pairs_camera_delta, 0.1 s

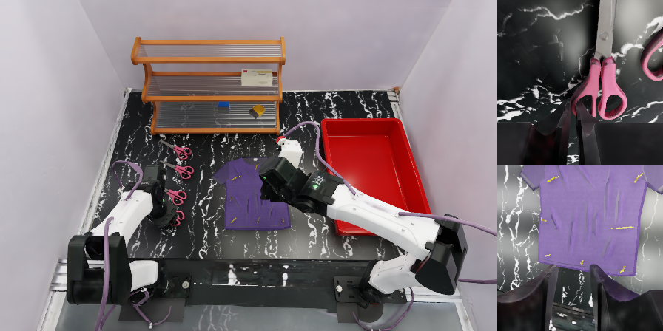R 61 63 845, -23 -19 95, 97 5 25, 33. L -253 183 967, -13 38 92, 58 -72 38, 6. Camera 947, -1 -51 -86

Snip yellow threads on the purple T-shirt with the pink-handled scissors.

R: position x=-5 y=+21 z=+0 rotation rx=-0.3 ry=-0.5 rz=+2.0 grip=-1 | L: position x=+6 y=-23 z=-43 rotation rx=+0.6 ry=+1.5 rz=+2.5 grip=-6
